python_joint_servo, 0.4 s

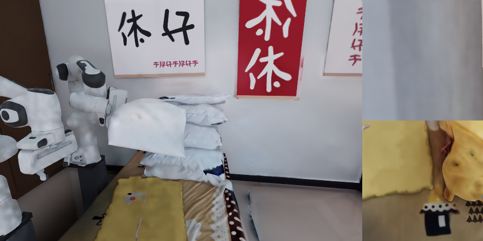R joints -1 -39 1 -159 -1 120 46, 329 -313 470, 0 -2 -100, -1 -100 2, 78. L joints -11 -7 -31 -125 94 131 18, 508 -28 624, 96 16 -22, -22 -2 -98, 17. Camera 857 -817 801, -14 96 -25, 99 14 0
right.servo_j([-0.012, -0.675, 0.010, -2.769, -0.011, 2.092, 0.798])
right.gripper.move(0.078)
left.servo_j([-0.193, -0.130, -0.542, -2.190, 1.647, 2.292, 0.317])
left.gripper.move(0.017)

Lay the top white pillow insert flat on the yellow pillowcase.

left.servo_j([-0.212, -0.037, -0.574, -2.233, 1.773, 2.231, 0.160])
left.gripper.move(0.000)
